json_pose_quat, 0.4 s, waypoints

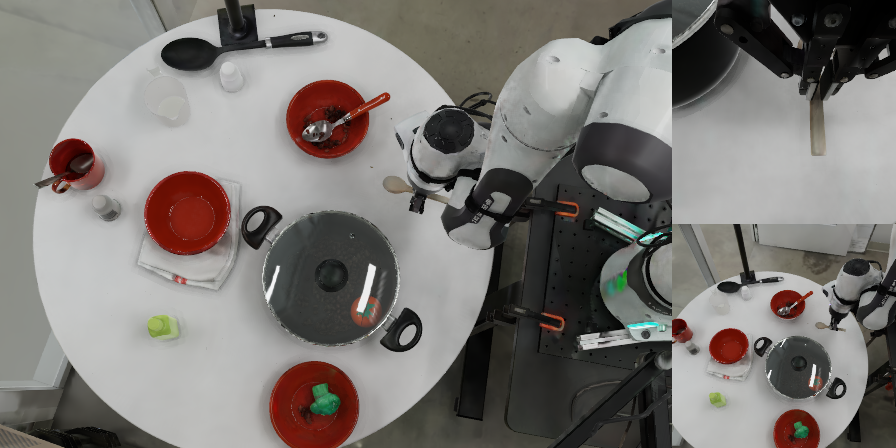R 393 -122 86, 0 0 -100, -12 -99 0, 11. Camera 500 254 1437, 3 -21 -98, -98 -18 1
{"arm": {"position": [0.393, -0.122, 0.086], "rotation": [0.001, -0.998, 0.061, 0.000], "gripper": 0.011}}

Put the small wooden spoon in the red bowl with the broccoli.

{"arm": {"position": [0.400, -0.097, 0.150], "rotation": [0.004, -0.997, 0.071, 0.015], "gripper": 0.000}}
